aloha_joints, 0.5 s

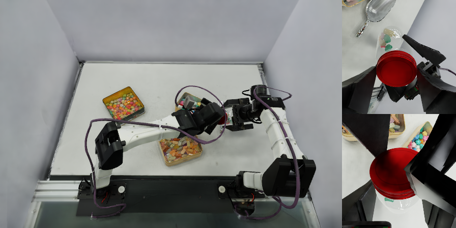R joints -4 74 64 -60 -19 78, 275 -234 173, 35 30 -89, 90 14 41, 73. L joints -68 112 100 -31 -27 -108, 251 -194 212, 66 -43 -61, 46 -41 79, 64. Camera -175 10 943, 52 -1 -86, 0 -100 1
[-1.190, 1.961, 1.752, -0.543, -0.471, -1.891, 0.74, -0.068, 1.288, 1.114, -1.040, -0.326, 1.361, 0.84]

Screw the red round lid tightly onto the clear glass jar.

[-1.174, 2.127, 2.040, -0.799, -0.433, -1.897, 0.27, -0.073, 1.289, 1.113, -1.043, -0.334, 1.359, 0.37]
